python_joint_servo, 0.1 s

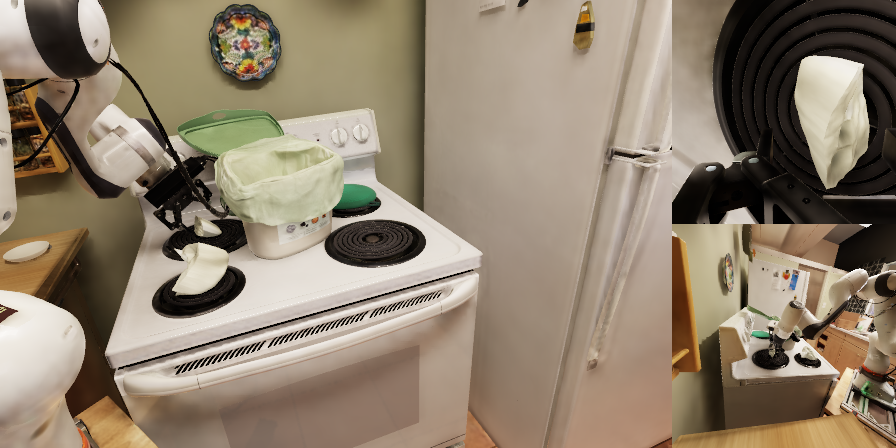R joints 22 19 24 -115 -48 139 2, 506 414 51, 43 -10 -90, -88 21 -44, 75. Camera 17 -455 438, 70 58 -42, 60 -79 -9
arm.servo_j([0.384, 0.327, 0.416, -2.000, -0.845, 2.426, 0.034])
arm.gripper.move(0.075)

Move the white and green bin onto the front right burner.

arm.servo_j([0.363, 0.165, 0.472, -2.050, -0.699, 2.351, -0.064])
